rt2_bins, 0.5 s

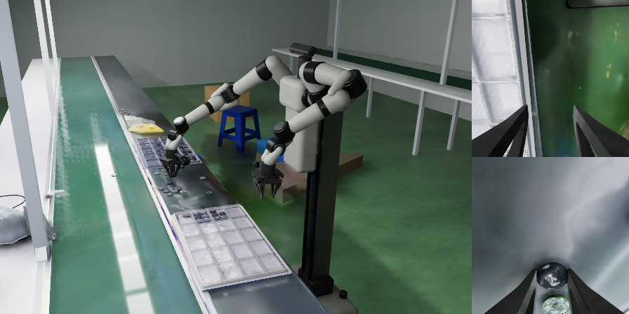R 517 -284 12, 0 1 -100, 89 46 0, 27. L 301 332 131, 0 0 -100, -100 5 0, 41. Camera 939 1685 828, -33 -88 -34, -93 36 0

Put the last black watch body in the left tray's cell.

0 125 131 140 128 128 128 199 128 128 128 128 128 128 136
